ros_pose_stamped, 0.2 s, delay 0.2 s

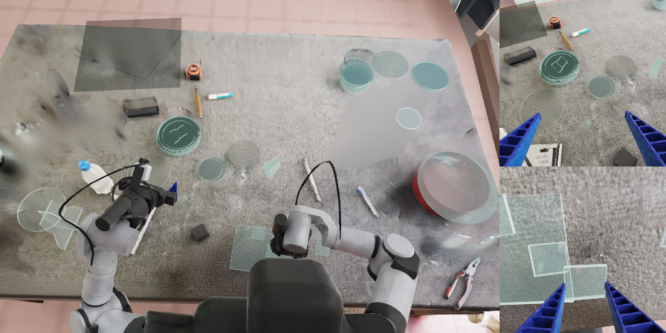R 274 -91 51, 0 0 -100, -12 -99 0, 48. L 439 327 308, 80 -19 -57, -25 -97 -3, 103. Camera 31 58 1263, 44 -1 -90, 3 -100 2
right_pose: {position: {x: 0.2738, y: -0.0911, z: 0.0512}, orientation: {x: 0.998, y: -0.061, z: -0.002, w: 0.001}}
right_gripper: {position: 0.0485}
left_pose: {position: {x: 0.4387, y: 0.3269, z: 0.3079}, orientation: {x: 0.878, y: -0.120, z: 0.461, w: 0.048}}
left_gripper: {position: 0.1034}

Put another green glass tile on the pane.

right_pose: {position: {x: 0.2476, y: 0.0050, z: 0.0449}, orientation: {x: 0.999, y: -0.049, z: -0.001, w: 0.000}}
right_gripper: {position: 0.0380}
